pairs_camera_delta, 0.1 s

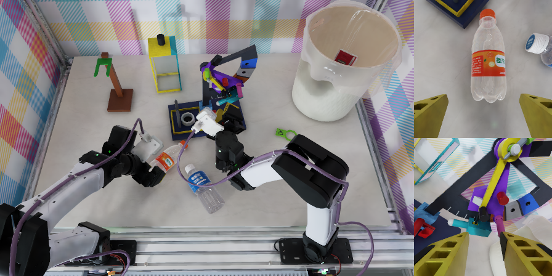R 54 -87 948, 1 -86 52, 60 -41 -69, 37. L -177 82 963, 35 8 93, 75 57 -33, 84. Camera 948, -1 -50 -87

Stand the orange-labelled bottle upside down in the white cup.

R: position x=+0 y=+0 z=+0 rotation rx=+0.1 ry=-0.1 rz=+0.1 grip=+1 | L: position x=+9 y=+2 z=+4 rotation rx=-3.0 ry=-2.0 rz=+0.6 grip=+1
